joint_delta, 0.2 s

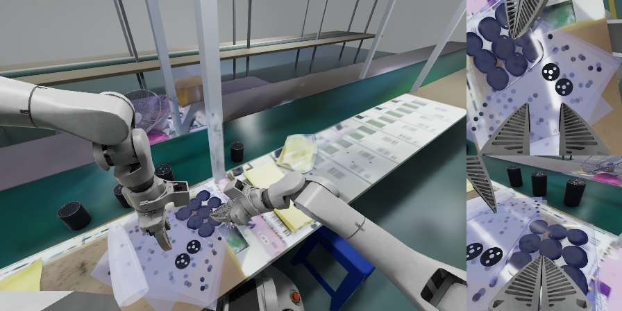R joints -61 -30 -37 -118 3 -49 42, 284 101 32, 22 71 -67, 95 -30 0, 0. L joints -40 64 129 -138 -81 69 1, 179 230 81, 1 0 -100, -95 -31 -1, 57. Base. Camera -113 25 627, 78 1 -62, 0 -100 -1

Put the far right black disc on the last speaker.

L541454494492430478597502 B500500500
